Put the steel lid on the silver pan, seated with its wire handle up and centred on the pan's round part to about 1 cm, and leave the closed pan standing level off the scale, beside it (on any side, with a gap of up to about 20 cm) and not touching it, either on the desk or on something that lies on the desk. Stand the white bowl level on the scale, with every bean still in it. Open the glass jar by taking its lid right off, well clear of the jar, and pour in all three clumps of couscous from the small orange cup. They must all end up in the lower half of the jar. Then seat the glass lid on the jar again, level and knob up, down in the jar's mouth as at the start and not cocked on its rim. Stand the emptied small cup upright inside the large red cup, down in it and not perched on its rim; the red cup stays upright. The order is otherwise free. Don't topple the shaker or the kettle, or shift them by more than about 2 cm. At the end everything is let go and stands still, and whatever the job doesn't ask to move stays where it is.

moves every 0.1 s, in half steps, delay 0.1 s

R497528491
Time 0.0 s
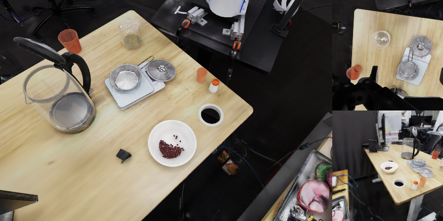C564 R481562409497599511575510434088e576501477

R495558483498502500500
R495556483
R494570477
R495576473494504499500
R493584470494504501500
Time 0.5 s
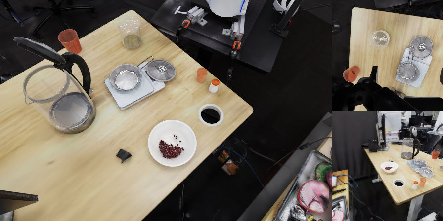C564 R481572407497599512575510435088e574501476

R493592468492506499491
R494596466492506499491
R494594464492506499493
R494594464492506499492
R496594465492506499491
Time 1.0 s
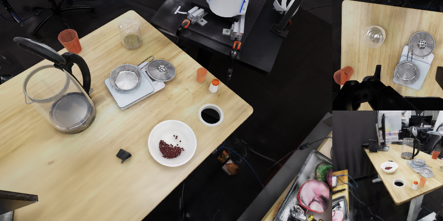C564 R479589402498600510574508434079e571500472

R496594465492506499491
R494594464494506499491
R494594464494506499492
R493594462494506499493
R493594462492506499492
